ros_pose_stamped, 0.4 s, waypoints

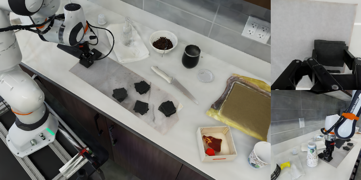R 374 160 24, 0 -1 -100, -23 97 0, 52. Camera -50 -661 1043, 39 41 -82, 72 -69 0
pose: {position: {x: 0.3737, y: 0.1596, z: 0.0243}, orientation: {x: 0.114, y: -0.993, z: 0.003, w: 0.001}}
gripper: {position: 0.0518}

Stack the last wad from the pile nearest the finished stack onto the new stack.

pose: {position: {x: 0.3736, y: 0.1580, z: 0.0289}, orientation: {x: 0.114, y: -0.993, z: 0.003, w: 0.000}}
gripper: {position: 0.0762}
